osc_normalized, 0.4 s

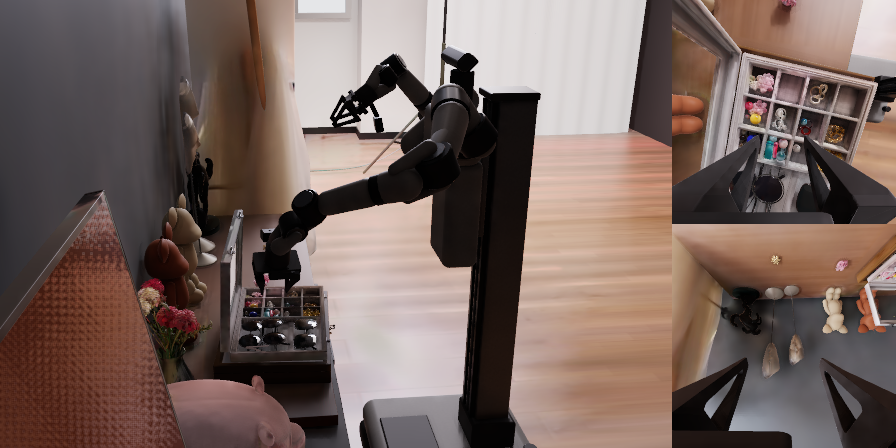R 280 -253 399, 78 0 -62, 2 100 2, 89. L 472 241 110, 9 -34 -93, -99 -17 -3, 54. Camera 482 1800 838, -9 -93 -34, -100 10 0

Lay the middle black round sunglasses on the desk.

[0.000, 0.000, 0.000, 0.000, 0.000, 0.000, -0.99, 0.008, 0.296, 0.012, 0.051, 0.026, -0.068, -0.25]
